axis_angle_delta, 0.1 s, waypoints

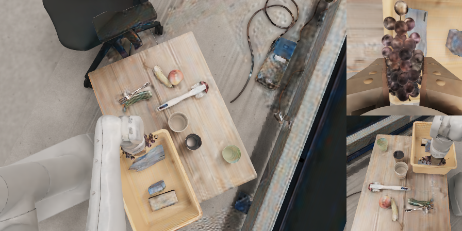R 418 -40 185, -6 -17 -98, 1 -99 17, 52. Camera 543 -81 1085, 6 10 -99, 91 -42 1

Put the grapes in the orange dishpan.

position: -1.8 -7.1 -2.4; rotation: -0.01 -0.43 -0.90 1.3; gripper: 1.1
